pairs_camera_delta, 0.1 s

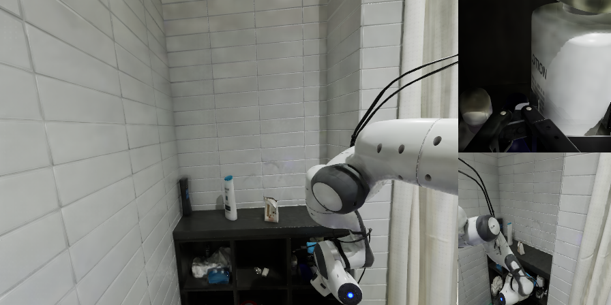R 430 501 883, 18 20 96, 98 -5 -18, 61. Camera 740, -7 -99 -13

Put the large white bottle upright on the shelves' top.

position x=+0 y=-7 z=-2 rotation rx=+0.0 ry=+0.1 rz=+0.1 grip=-40
